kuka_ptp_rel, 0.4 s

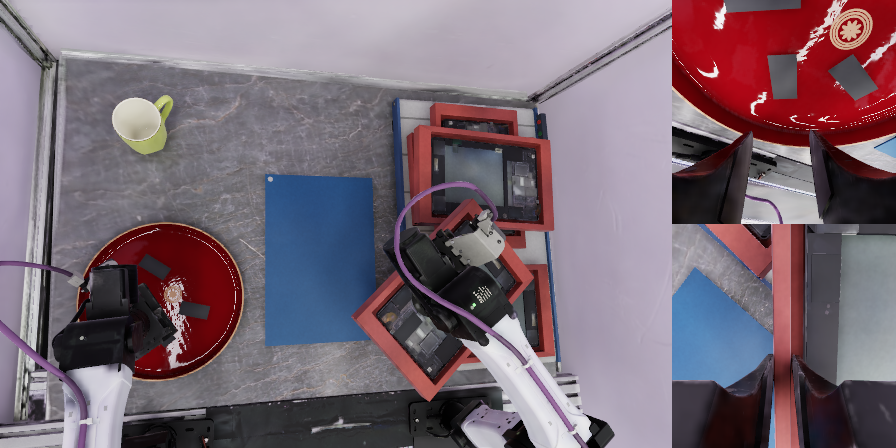R joints 35 106 105 -81 40 81, 346 -158 197, 46 -45 -77, -73 -68 -4, 13. L joints 6 82 57 -64 -2 -29, 207 313 84, 1 3 -100, 57 -82 -1, 44. Camera 307 171 900, 13 -23 -96, -1 -97 23

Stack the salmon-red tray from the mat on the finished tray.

R: PTP_REL {A1 -8.37, A2 -1.17, A3 -1.79, A4 -1.88, A5 0.09, A6 3.36}
R: GRIP(0.0)
